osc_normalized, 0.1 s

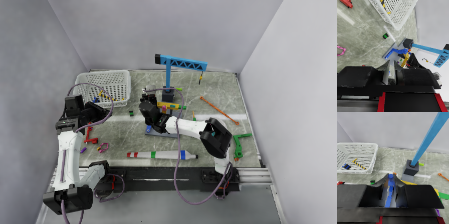R 375 85 210, 98 14 -16, 14 -99 0, 14. L 260 274 235, 69 -18 -70, 56 -48 68, 14. Camera -150 -2 952, 50 -2 -86, 0 -100 2

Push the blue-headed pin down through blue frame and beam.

[0.001, -0.011, 0.049, 0.007, -0.006, -0.009, 1.00, 0.000, 0.000, 0.000, 0.000, 0.000, 0.000, 0.71]
